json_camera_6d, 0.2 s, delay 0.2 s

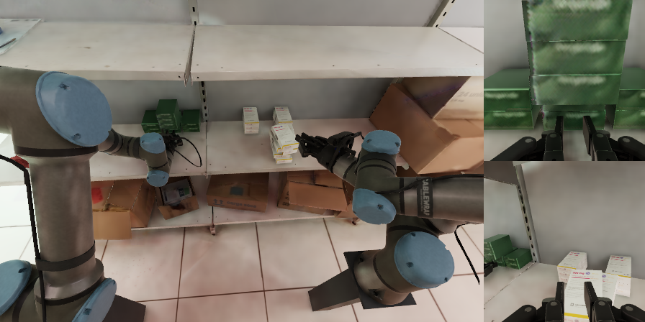R 216 -86 780, -51 -54 67, 86 -30 41, 25. L -341 -133 1025, -9 -66 75, 100 -3 8, 25. Camera 748, 4 -63 -77
{"right": {"position": [0.216, -0.086, 0.780], "rotation": [0.020, -0.785, -0.619, 0.860, -0.302, 0.411], "gripper": 0.025}, "left": {"position": [-0.341, -0.133, 1.025], "rotation": [0.030, -0.753, -0.657, 0.996, -0.034, 0.084], "gripper": 0.025}}

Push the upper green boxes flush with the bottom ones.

{"right": {"position": [0.241, -0.084, 0.784], "rotation": [0.022, -0.786, -0.618, 0.861, -0.300, 0.412], "gripper": 0.025}, "left": {"position": [-0.339, -0.117, 1.009], "rotation": [0.029, -0.750, -0.661, 0.996, -0.036, 0.085], "gripper": 0.026}}
